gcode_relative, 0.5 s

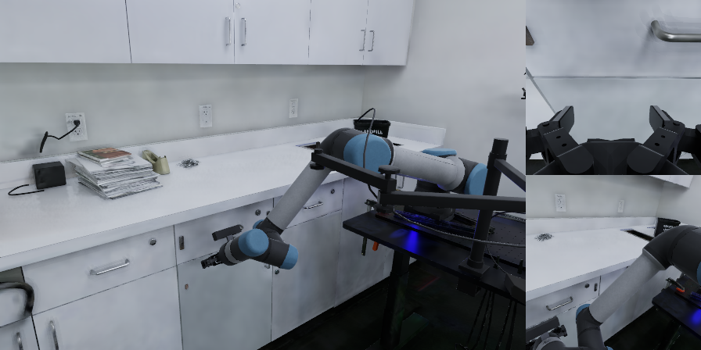R 382 726 -196, 80 -4 -59, -5 -100 1, 85. Camera -559 1314 457, 73 -62 -30, -64 -76 1

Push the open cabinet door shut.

G91 G1 X-22.5 Y0.9 Z16.3 A0.0 B0.0 C0.0 S84.8
